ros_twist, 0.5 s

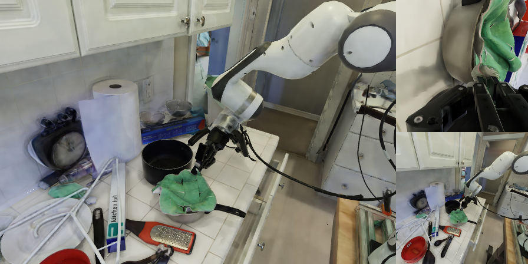R 598 20 78, 12 81 -57, 9 57 82, 11. Camera 320 565 602, 39 -76 -52, -86 -50 8

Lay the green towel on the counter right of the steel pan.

twist: {linear: {x: -0.010, y: 0.011, z: 0.115}, angular: {x: 0.00, y: 0.00, z: -0.12}}
gripper: {position: 0.000}
